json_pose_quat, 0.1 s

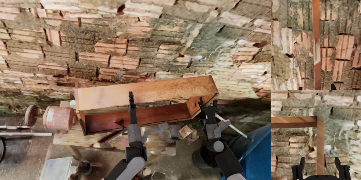R 602 -371 266, 95 9 31, 11 -99 -4, 70. L 559 74 362, 100 6 -3, -3 -1 -100, 69. Camera 158 180 1179, 47 -14 -87, -6 -99 13
{"right": {"position": [0.602, -0.371, 0.266], "rotation": [0.056, -0.588, -0.017, -0.806], "gripper": 0.070}, "left": {"position": [0.559, 0.074, 0.362], "rotation": [0.504, -0.524, 0.492, -0.479], "gripper": 0.069}}

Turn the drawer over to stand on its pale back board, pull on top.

{"right": {"position": [0.606, -0.370, 0.267], "rotation": [0.057, -0.590, -0.019, -0.805]}, "left": {"position": [0.566, 0.075, 0.364], "rotation": [0.506, -0.522, 0.491, -0.479], "gripper": 0.070}}
